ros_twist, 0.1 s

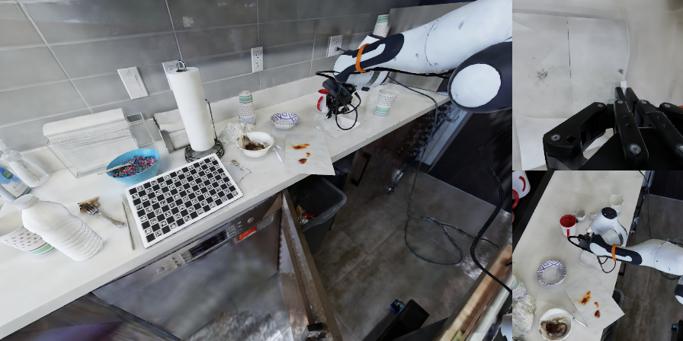R 813 -284 45, 35 3 -94, 94 3 35, 9. Camera 243 468 451, 67 -37 -65, -52 -85 -5

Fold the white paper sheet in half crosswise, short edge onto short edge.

twist: {linear: {x: 0.002, y: 0.002, z: 0.004}, angular: {x: -0.03, y: -0.05, z: 0.01}}
gripper: {position: 0.000}
